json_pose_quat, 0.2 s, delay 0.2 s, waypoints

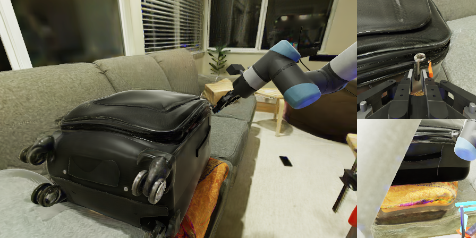R 768 -329 318, 68 -4 -73, -19 -97 -13, 14. Camera 590 325 570, 43 -80 -40, -89 -46 -3
{"arm": {"position": [0.768, -0.329, 0.318], "rotation": [0.023, -0.923, 0.113, -0.367], "gripper": 0.014}}

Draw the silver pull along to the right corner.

{"arm": {"position": [0.768, -0.330, 0.316], "gripper": 0.023}}
